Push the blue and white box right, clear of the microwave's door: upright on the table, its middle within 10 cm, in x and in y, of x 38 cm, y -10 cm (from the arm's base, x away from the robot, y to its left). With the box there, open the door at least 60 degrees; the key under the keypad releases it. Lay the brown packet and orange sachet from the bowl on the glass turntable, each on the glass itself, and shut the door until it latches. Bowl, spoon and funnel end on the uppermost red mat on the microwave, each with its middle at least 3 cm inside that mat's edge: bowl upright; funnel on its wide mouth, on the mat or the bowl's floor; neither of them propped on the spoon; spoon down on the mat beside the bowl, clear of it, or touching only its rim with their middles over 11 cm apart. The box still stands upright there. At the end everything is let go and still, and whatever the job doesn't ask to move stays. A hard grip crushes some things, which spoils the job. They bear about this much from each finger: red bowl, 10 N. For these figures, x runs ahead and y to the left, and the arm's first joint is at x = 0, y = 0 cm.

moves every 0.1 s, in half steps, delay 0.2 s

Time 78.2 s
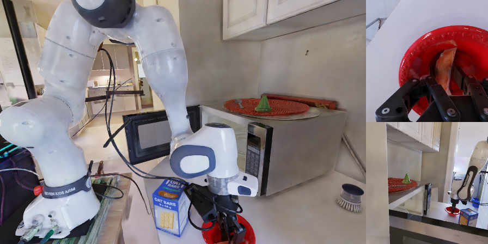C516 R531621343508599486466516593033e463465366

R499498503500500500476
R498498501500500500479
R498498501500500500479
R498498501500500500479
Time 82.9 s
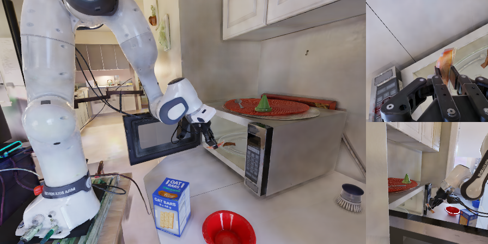C516 R538583435550583524502471596020e441453386

R648560595512504473490
R661564581511506476490
R649566562509506481490
R633568552508506483490
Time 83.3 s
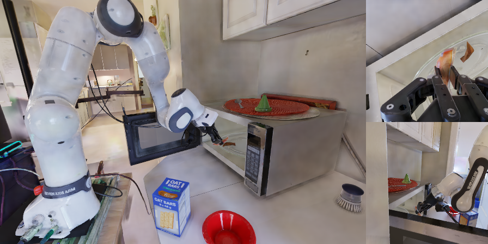C516 R553587451559575530497465594020e452464398

R606566539506504489490
R585562531506504493490
R559548520505504496490
R540534511505504496490e529548516
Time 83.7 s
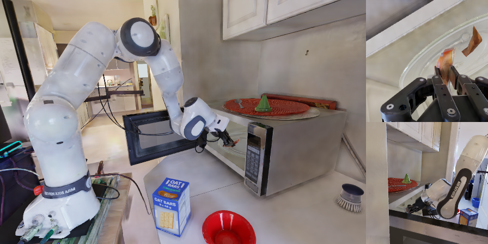C516 R567594457563571531496463593020e461476404

R526526504
R520520500
R514518498
R513518499
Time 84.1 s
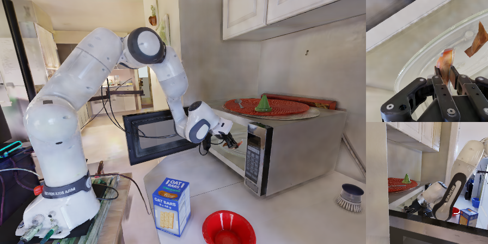C516 R571596459564570531497462592020e464480405

R510518498
R508514499
R506508499
R504502500
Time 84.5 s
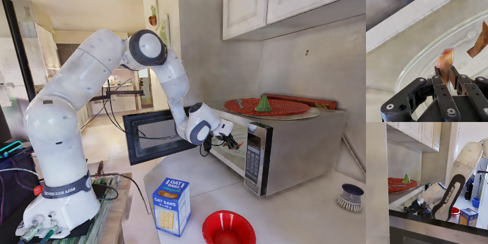C516 R572598459565570531497462592020e465482406

R502496499
R499494498
R499496498
R497496497
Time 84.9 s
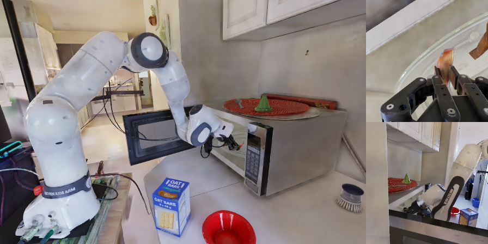C516 R573599459565569531496462592020e466483407

R497498497
R497498497
R497498497
R497498497
R497498497
R496498500
R496498500
R496498500
R496498500498500501521
R496498500498500501521
R495500498499500503521
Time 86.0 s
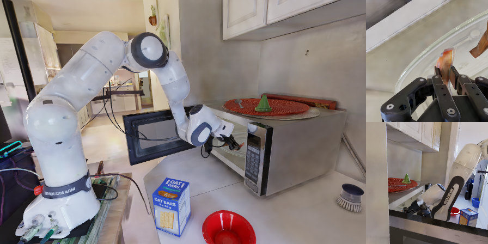C516 R573598459565569531496462592020e466483406

R493500499499500503513
R496502500499500503505
R496502500
hold
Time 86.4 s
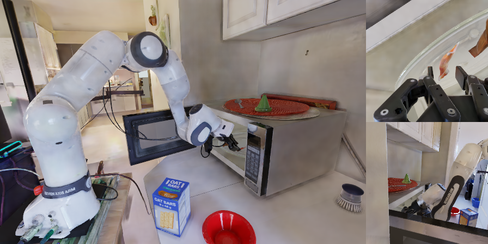C516 R572598459565569531497461592041e466483406

hold
hold
hold
hold
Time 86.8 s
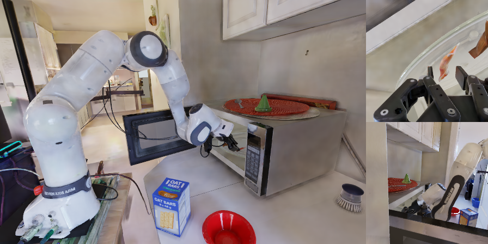C516 R572598459565570531497462592042e465482406

hold
R481484491
R461468480
R421454462497500503500
R388442446495500509500
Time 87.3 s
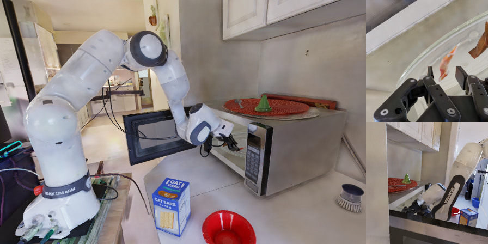C516 R571598458564570531497462592042e464480405

R356438434491498515500
R338436422488498518500
R327428431479486527500
R322420441472474532500
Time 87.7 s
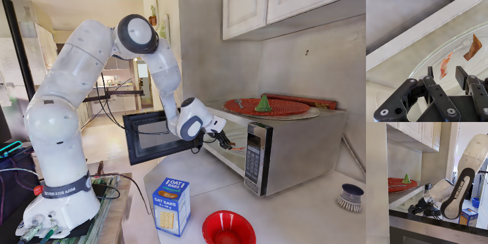C516 R555591452559575530499464593042e454468400

R330404469468456538500
R338392489465444539500
R349382504466436537500
R358378513466434532500
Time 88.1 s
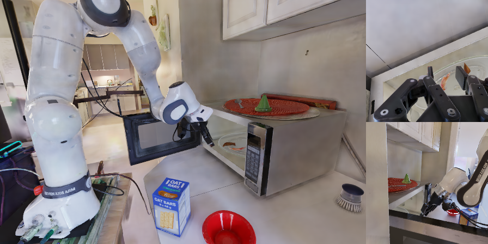C516 R529583447537589525488478597042e436452387

R363382520470436526460
R368388526472442521460
R375392534475448513461
R378394541478452509471
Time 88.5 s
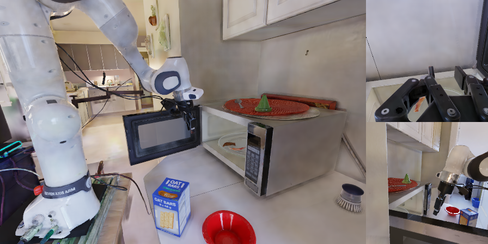C516 R504566450512598517460489591029e419445373

R382396544481458506480
R383396548482460503490
R389402556484464503500
R391408566486468502500
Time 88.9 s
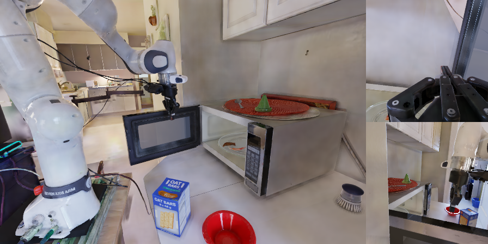C516 R481552455502600507440495580000e408444365

R403428588489476500500
R409448607493482499500
R420472628497492499500
R429492644
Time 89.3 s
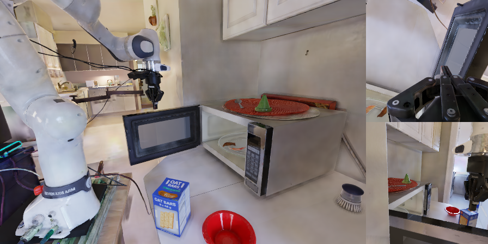C516 R461540464500600500428500569000e404444363

R451532630
R469566611
R498586581501506502500
R515592561503506501500
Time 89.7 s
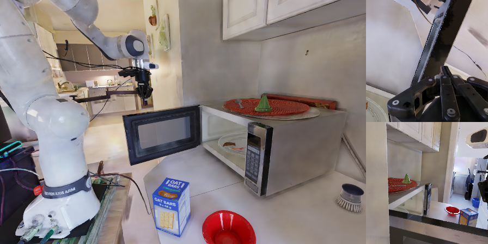C516 R448542477500600499425501567000e406444369

R524564546504506498500
R523536538505506496500
R523512534507506495500
R522500532507504495500
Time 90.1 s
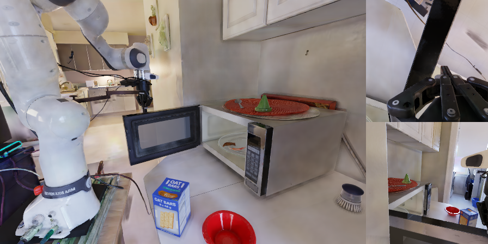C516 R447553481497600497426500567000e410444376

R522496530507504495500
R522496530507504495500
R518498527505504496500
R513500520
